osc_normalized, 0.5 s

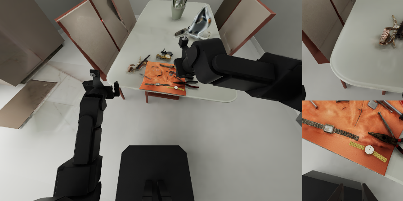R 538 -103 179, 42 11 -90, 25 -97 0, 19. L 540 254 120, 94 7 -33, 3 -99 -13, 99. Base. Camera 219 27 491, 50 0 -87, 0 -100 0

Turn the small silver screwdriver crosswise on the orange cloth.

[0.000, 0.000, 0.000, 0.000, 0.000, 0.000, 0.59, 0.000, 0.000, 0.000, 0.000, 0.000, 0.000, -0.99, 0.155, 0.008, 0.000]
